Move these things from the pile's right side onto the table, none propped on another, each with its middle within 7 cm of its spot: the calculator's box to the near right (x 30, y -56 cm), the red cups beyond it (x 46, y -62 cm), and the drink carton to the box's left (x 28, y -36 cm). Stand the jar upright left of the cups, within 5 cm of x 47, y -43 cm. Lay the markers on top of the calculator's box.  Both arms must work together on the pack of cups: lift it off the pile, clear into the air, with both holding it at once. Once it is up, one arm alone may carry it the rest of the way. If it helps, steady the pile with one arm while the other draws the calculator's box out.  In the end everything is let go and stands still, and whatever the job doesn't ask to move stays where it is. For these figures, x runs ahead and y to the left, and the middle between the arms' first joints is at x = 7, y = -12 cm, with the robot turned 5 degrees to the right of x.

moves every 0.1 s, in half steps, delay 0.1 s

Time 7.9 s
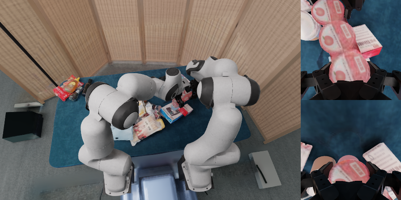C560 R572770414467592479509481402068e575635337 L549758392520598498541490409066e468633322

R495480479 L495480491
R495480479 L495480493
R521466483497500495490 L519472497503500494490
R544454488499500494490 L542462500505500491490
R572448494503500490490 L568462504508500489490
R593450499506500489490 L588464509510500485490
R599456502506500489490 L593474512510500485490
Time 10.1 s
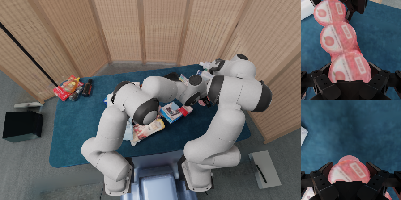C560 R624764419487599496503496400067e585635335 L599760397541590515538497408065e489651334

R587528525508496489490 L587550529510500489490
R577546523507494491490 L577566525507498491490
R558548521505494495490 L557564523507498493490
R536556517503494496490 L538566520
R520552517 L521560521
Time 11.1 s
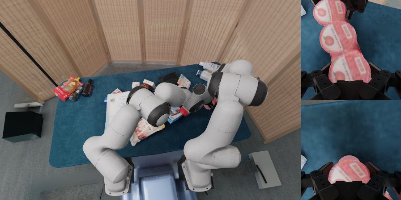C560 R636779421495600498504499400067e588643345 L611778399546587518539498408065e500666339

R508516511503498505490 L510518516
R508516511 L510518518
R508516513 L508520517
R506518513 L508520517
R506516513 L508520517
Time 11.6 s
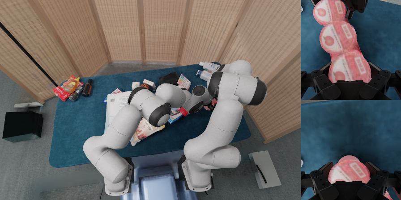C560 R636782421495600499504499400067e589644347 L611781399546587518539498408065e501668339

R506510513 L508514517
R506506511 L508508517
R506500511 L508504517
R506500511 L508504515
R506500511 L508504515
R506500511 L508504515
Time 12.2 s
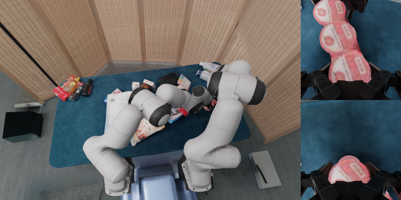C560 R636783421494600499504499400067e590645348 L611782399546587518539499408065e502669339

R506500511 L506504515
R505500507 L506502513
R503500505 L505502509
L501500504
hold
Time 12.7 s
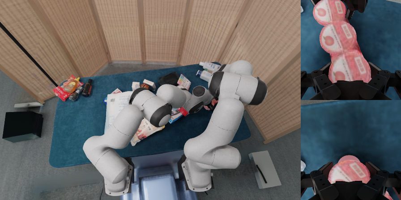C560 R638783423493600501504501400067e591646348 L612783401546587519539500408065e503670340

R497502495
R497502493
R497502493
R497500493498498502518 L496500499500502502520
R497500493498498502518 L496498499500502502520
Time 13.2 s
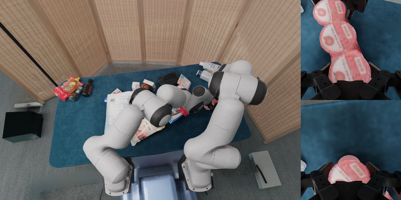C560 R638783423493600501504501400067e591646348 L612783401546586520539500408065e503671340

R497500493498498500518 L496500499500502502520
R500500498500500500512 L496500497500502502514
R503498505 L497502490
R505498505 L500504486
R505482505 L490486482
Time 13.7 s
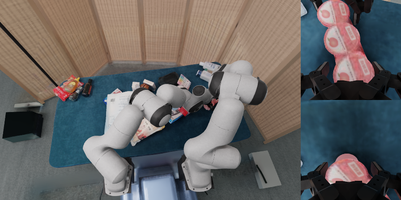C560 R637784422491600499507499400085e591646348 L612782403546586521539501408085e502670340

R507466505 L481466479
R507446505 L469442475
R508430503 L457418474
R504414499 L450388470
R503406496 L442366469495500505500
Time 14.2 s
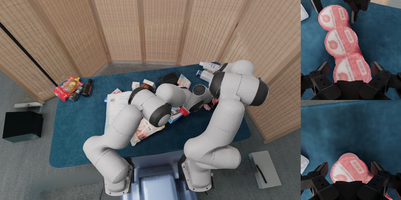C560 R638777423491600501506501400085e590643345 L611775402547586521539501408085e500665338

R503392492497502495500 L416372464483492522500
R503384490497500495500 L393384460472482538500
R511378477497486493500 L377416456462472551500
R519378466499472492500 L373442457460466555500
R527388451499458492500 L379464460459464557500
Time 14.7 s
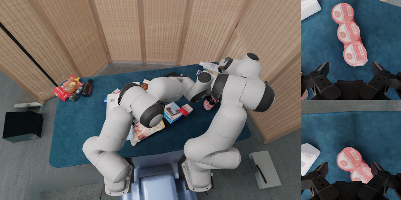C560 R641755421493600500515502401085e589635334 L593757398519598510549499413085e493652332

R533402442499448492500 L390480462458464554500
R536414434499442492500 L402492463458464554500
R536424431501440492500 L408498464458464554500
R532434432501444492500 L430526466464470541500
R526440435501450492500 L451556464469476530500
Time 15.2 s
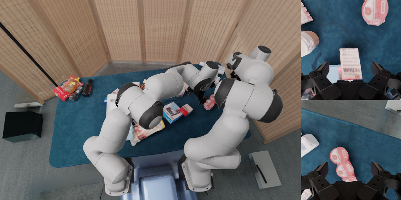C560 R649740413497600500549502413085e588630323 L571755394483598489565503424085e493652332

R518450444499458492500 L477574466480484515500
R511458453499466494500 L491574466485490506500
R503474464499478496500 L502548470490492501500
R500486474499488496500 L510520475492494497500
R499496480499494496500 L513500480495494495500
